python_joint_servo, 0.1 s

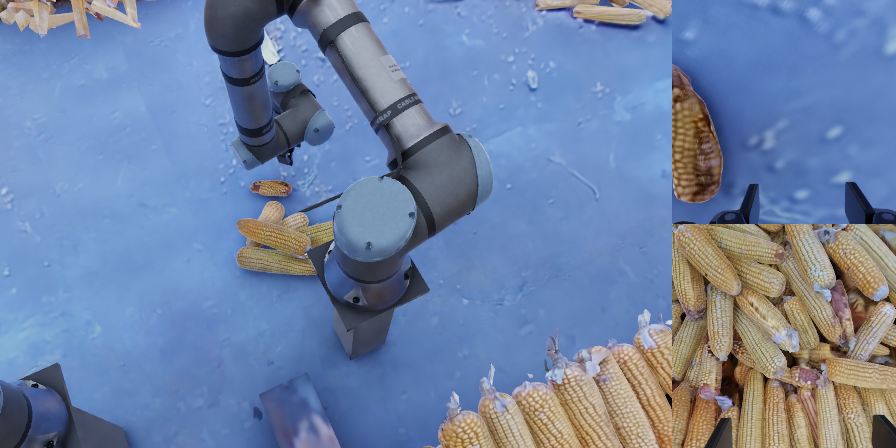R joints -73 -53 -112 -78 82 15, 368 -368 843, 46 -1 -89, 0 -100 1, 87. L joints 98 -162 -110 2 90 -36, -507 365 70, 0 0 -100, -70 72 0, 58. Camera 327 82 1410, -40 20 -90, 44 90 0
right.servo_j([-1.267, -0.925, -1.963, -1.367, 1.427, 0.261])
right.gripper.move(0.087)
left.servo_j([1.715, -2.829, -1.913, 0.030, 1.571, -0.633])
left.gripper.move(0.058)

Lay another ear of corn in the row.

right.gripper.move(0.088)
left.servo_j([1.908, -2.841, -1.998, 0.126, 1.571, -0.668])
